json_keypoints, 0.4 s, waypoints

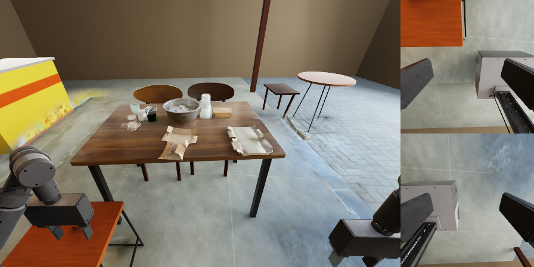R 358 -414 91, -3 0 -100, -2 -100 0, 86. L 435 409 85, -6 -1 -100, 1 -100 1, 86. Base. Head 0 32. Camera 141 1 650, 85 1 -53, 0 -100 -1
{"right": {"points": [361.1, -414.1, 211.0, 359.1, -360.6, 91.2, 356.5, -466.5, 90.9]}, "left": {"points": [442.1, 410.3, 204.9, 435.3, 356.0, 85.7, 434.6, 462.0, 84.6]}, "base": [0.0, 0.0, 0.000], "head": [0.000, 0.556]}

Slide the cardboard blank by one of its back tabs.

{"right": {"points": [361.1, -413.9, 211.0, 359.0, -360.6, 91.2, 356.6, -466.6, 91.0]}, "left": {"points": [442.1, 410.2, 205.0, 435.3, 355.9, 85.8, 434.7, 461.9, 84.7]}, "base": [19.7, 3.3, 0.000]}
